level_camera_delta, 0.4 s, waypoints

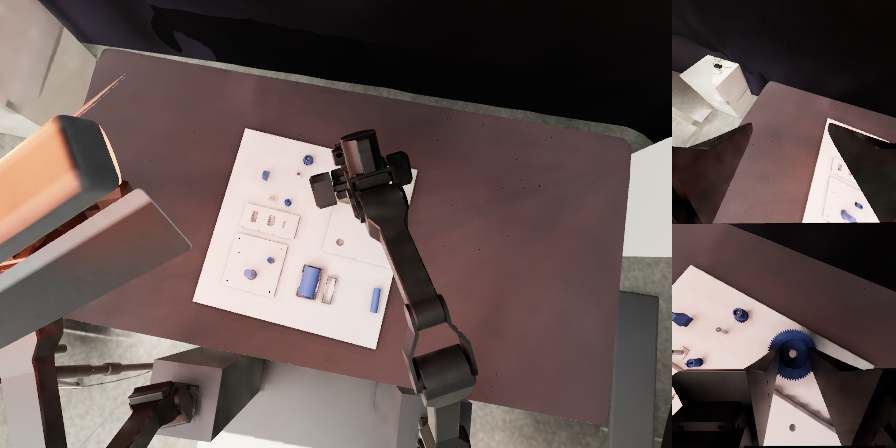R 29 900 266, -14 87 48, 96 0 28, 30. L -381 663 180, -13 63 77, 98 -2 18, 86. Camera 965, -1 98 18, 100 1 0

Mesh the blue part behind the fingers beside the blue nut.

R391501504500479501493 L500500500
